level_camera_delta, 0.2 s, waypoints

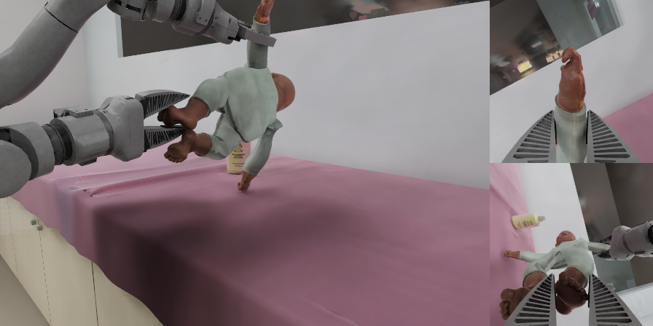R -123 43 699, 57 -12 81, 10 -97 -21, 55. L 44 -123 912, 72 15 68, 56 45 -69, 51. Camera 275, 0 20 98, 100 0 0

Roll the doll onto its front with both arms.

R499483500492502482460 L482471502498505486460
